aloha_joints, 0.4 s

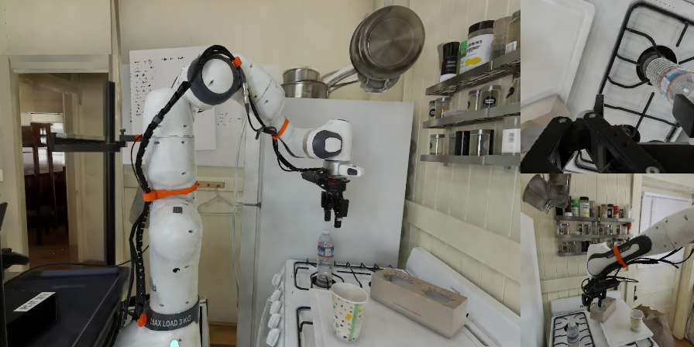R joints 8 -4 10 -124 3 122 15, 504 173 250, 3 4 -100, -1 100 4, 66. Camera 57 -621 488, 22 97 -9, 97 -22 5
[0.136, -0.077, 0.177, -2.158, 0.053, 2.122, 0.263, 0.75]

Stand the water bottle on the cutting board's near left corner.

[0.186, 0.074, 0.224, -1.970, -0.011, 2.041, 0.425, 0.75]
